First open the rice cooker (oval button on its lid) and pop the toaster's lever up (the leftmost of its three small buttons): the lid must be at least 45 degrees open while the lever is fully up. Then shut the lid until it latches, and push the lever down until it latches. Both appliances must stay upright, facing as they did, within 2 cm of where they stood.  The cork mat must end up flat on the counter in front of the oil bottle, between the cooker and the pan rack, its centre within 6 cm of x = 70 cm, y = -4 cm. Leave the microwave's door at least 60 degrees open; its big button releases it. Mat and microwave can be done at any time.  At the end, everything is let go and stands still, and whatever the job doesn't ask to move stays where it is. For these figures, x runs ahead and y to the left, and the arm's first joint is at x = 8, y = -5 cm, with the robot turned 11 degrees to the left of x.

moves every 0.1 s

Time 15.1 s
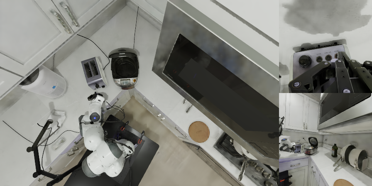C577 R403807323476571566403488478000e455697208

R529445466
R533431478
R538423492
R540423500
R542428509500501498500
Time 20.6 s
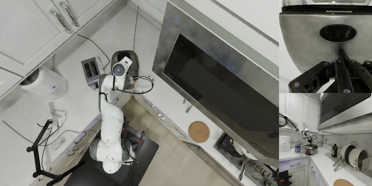C577 R468767367497591542400500492000e464698220

R510546489494501500500
R510546490494501500500
R510546491494501500500
R510546492494501500500
R509543493494501500500
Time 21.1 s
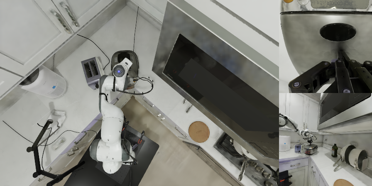C577 R468770366497591542400500492000e464698220

R509541493494501500500
R509541493494501500500
R509541493494501500500
R509541493494501500500
R509541493494501500500
R509541493494501500500
R509541493494501500500
R509541493494501500500
R505518491494501500500
R501494490494501500500
R491487482495499500500
R480480477496497500500
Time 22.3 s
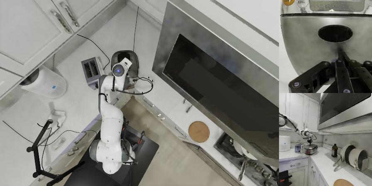C577 R467768364497592540400500491000e463698219

R474478474498496500500
R468485469498495500500
R467496466498494500500
R467504463498494500500
R478508469498495500500
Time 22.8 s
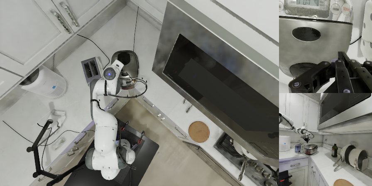C577 R452762356493592540401500483000e460697210

R478509469499495500500
R477508469500495500500
R471507467500494500500
R478506473501496500500
R477505473501495500500
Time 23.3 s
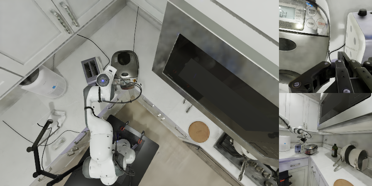C577 R441763346490592538403500475000e457696201

R476505473502495500500
R471506471502494501500
R478505477502496500500
R475507479502496500500
R472509481502497500500
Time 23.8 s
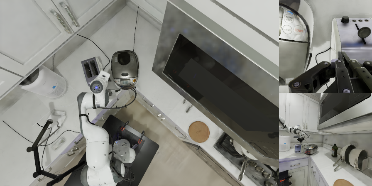C577 R429764337486591539405500467000e455697193

R466511482502496500500
R474510486
R474515493
R474520499
R470525503500503501500
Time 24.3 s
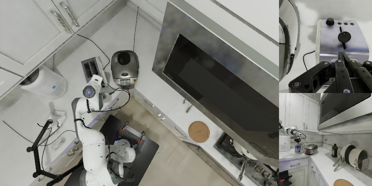C577 R416768332485591539408501462000e454697190

R475535506500503501500
R483544509499503501500
R494536509499503501500
R500539509499503501500
R503541509500503501500
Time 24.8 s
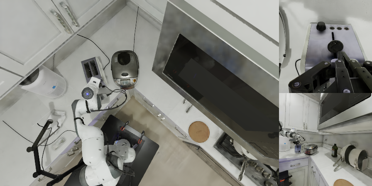C577 R410780332484591539408500462000e453697195

R502546507500503500500
R502548505
R501539504
R502538502
R502536502498503499500
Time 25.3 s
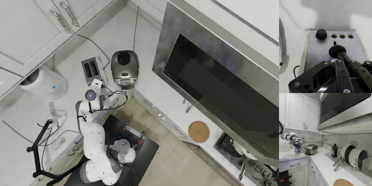C577 R410792333484590540407500462000e454697201

R502535502498503499500
R502530502498502500500
R503528502
R503525502
R503524501
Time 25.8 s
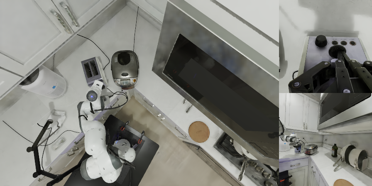C577 R410798334484590540407500463000e454697204

R503521501
R503521501
R503522501
R503523501
R503522501
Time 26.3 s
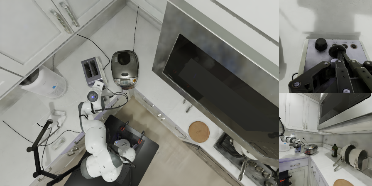C577 R410801334483590541407500463000e454697206

R503519501
R503517501
R503515501
R503514501
R503513501
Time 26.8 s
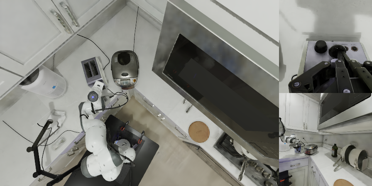C577 R410802334484590540407500463000e454697207

R503512501
R503511500
R503511500
R503511500
R512491490
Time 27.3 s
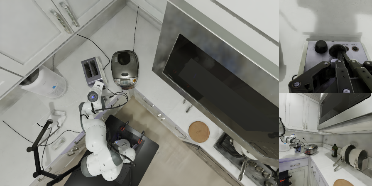C577 R410802334484590541407500463000e454697206

R521472479498502500500
R533468471497504500500
R541467463497505500500
R542471459498506500500
R530477466499504501500
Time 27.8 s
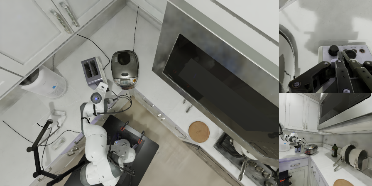C577 R422796327487591539405499469000e454697195

R529483466499504501514
R530487466499505502505
R535490464498506503500
R528490470499504503494
R529489469499504503500
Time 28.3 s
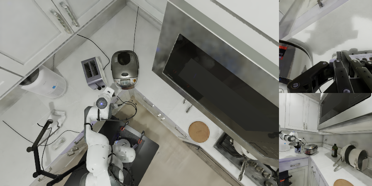C577 R434795318490592538403499477005e454699182

R530488468499505503500
R534489466498506503500
R527488471499504503514
R530488471499505503506
R532489470499505503500
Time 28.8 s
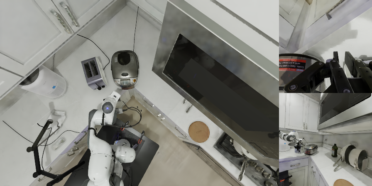C577 R446794310491593536401497485014e454702172

R537490468499506503500
R530490473500504502500
R531490473500504502500
R533490472500504502500
R539491470499505502500
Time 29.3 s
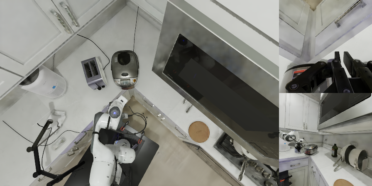C577 R458794302492593535400494494011e452706163

R533491475500503501500
R534491475500503501506
R535492475500503501506
R540492473499504501500
R532492477
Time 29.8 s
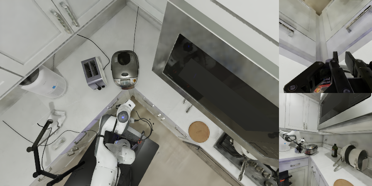C577 R472794294494594534400493501018e449710158

R533492477500502501500
R535493477500502501500
R540494475499503501500e484510492
R533494479e485508494
R534494480500502501500
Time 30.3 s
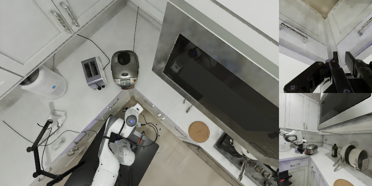C577 R485795288495594532401492507018e445712156

R536494480500502501500
R540495478500502501500
R532494482500501501500
R534494483499501501505
R536495483499502502505
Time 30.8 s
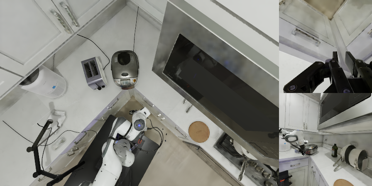C577 R499796282496595532401492512021e443712158

R542495483499502502505
R535494487
R538494487498501502500
R540495487498501502500
R546495486498501502500
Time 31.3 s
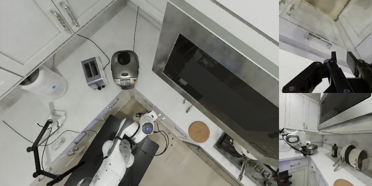C577 R512797276497595532402491517023e443709162

R539495488
R541495488498501501500
R543496488498501501500
R548496486498502501500
R540495489
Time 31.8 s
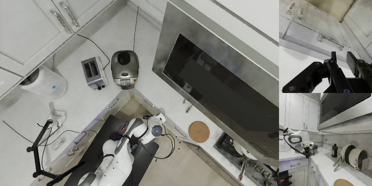C577 R526798272497595530403490521023e447705168

R542496489499501501500
R544496488499501501500
R550497486499502501500
R543496488
R545497488499501500506
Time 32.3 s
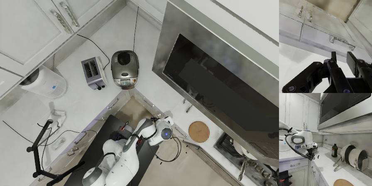C577 R539799267497595530404489525024e453701174

R546497488498501500506
R551498486498502500505
R543497489
R545498488499502500500
R547498488499502501500
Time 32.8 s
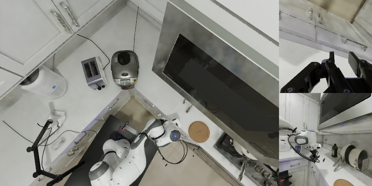C577 R553800262498596528405489529030e460699181

R551497486499502501500
R543497490
R543497491500501502500
R544497492500502502500
R548496490501502502500
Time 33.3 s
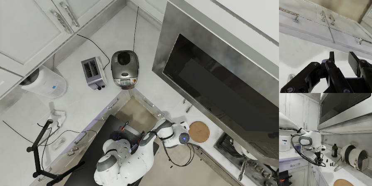C577 R569801257500597526406491534030e468697189

R539496493
R540496493501501503505
R542496492500502503505
R548495491500502503500
R540495493
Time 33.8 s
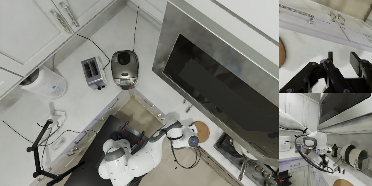C577 R583802252500597525408490538035e477697198

R542496493500501502500
R545496492500502502500
R550496490
R542495492501501501500
R544496491500501501500
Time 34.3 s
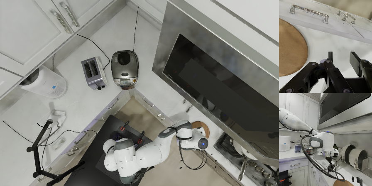C577 R596804248500597524410490542035e486700209

R545496492500502502500
R550496491
R542495493501501501500
R544496492500501501500
R546497492
